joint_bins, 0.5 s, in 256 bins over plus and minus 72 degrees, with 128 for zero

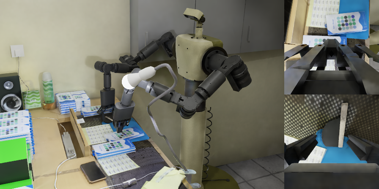R joints -33 92 60 -51 25 103 95, 521 -184 16, 2 0 -100, -94 -33 -2, 73. L joints -146 -79 134 -72 -63 88 43, 552 189 120, 4 -47 -88, -100 -8 0, 0. Camera 944 1615 855, -32 -88 -34, -94 34 0

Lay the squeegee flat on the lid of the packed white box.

127 128 128 129 127 126 127 243 127 127 128 130 128 129 129 0
